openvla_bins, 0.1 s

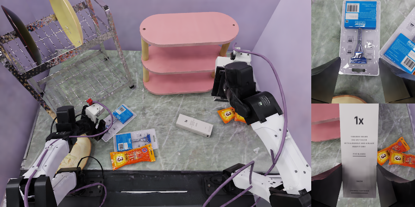R 246 -64 793, 9 -45 89, 99 10 -5, 56. L -237 92 965, 56 -24 79, 74 58 -35, 69. Camera 958, 1 -52 -85

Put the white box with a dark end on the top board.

122 110 124 133 125 123 151 128 128 128 128 128 128 203
